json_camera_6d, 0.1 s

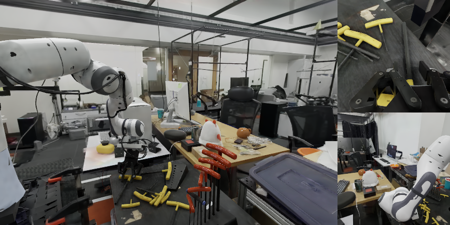R -221 359 861, -8 83 -54, -99 -1 13, 47. Camera 551, -1 -98 -20
{"arm": {"position": [-0.221, 0.359, 0.861], "rotation": [-0.103, -0.550, -0.829, -0.992, -0.010, 0.129], "gripper": 0.047}}

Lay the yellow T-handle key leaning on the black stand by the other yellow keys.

{"arm": {"position": [-0.195, 0.301, 0.855], "rotation": [-0.301, -0.481, -0.823, -0.943, 0.022, 0.332], "gripper": 0.046}}
